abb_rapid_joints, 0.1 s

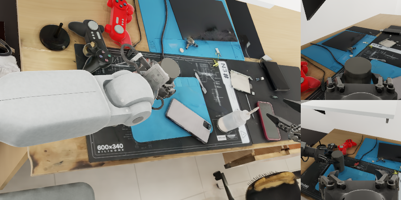R joints 42 -54 -66 124 55 -33 -51, 299 -442 286, 75 32 -58, 40 -92 1, 89. L joints 4 -76 62 -92 -67 20 -27, 468 -267 108, 49 -73 -47, -83 -56 1, 67. Camera 143 207 716, 32 -53 -78, -19 -85 50
T_ROB_R: MoveAbsJ [42.0,-54.3,-65.8,124.5,54.7,-32.6,-51.2], vmax, fine, tool0;
T_ROB_R: g_MoveTo 89.4;
T_ROB_L: MoveAbsJ [3.9,-75.8,62.2,-92.0,-67.4,19.9,-26.6], vmax, fine, tool0;
T_ROB_L: g_MoveTo 67.2;

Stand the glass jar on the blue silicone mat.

T_ROB_L: MoveAbsJ [3.8,-75.9,62.4,-91.7,-67.4,19.9,-26.3], vmax, fine, tool0;
T_ROB_L: g_MoveTo 26.5;
